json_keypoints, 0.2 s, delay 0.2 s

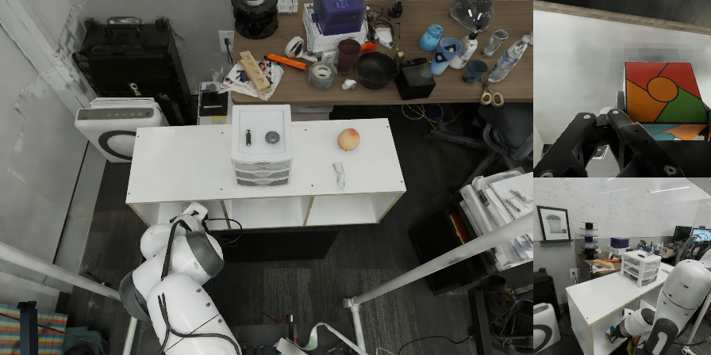R 611 281 41, 51 13 -85, -21 98 3, 59. Camera 128 -20 1315, 46 0 -89, 0 -100 0
{"arm": {"points": [548.9, 265.2, 142.9, 618.9, 242.9, 40.2, 602.2, 319.7, 42.2]}}

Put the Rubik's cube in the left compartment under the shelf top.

{"arm": {"points": [573.3, 267.7, 134.8, 640.8, 262.3, 33.8, 632.9, 300.2, 33.9]}}
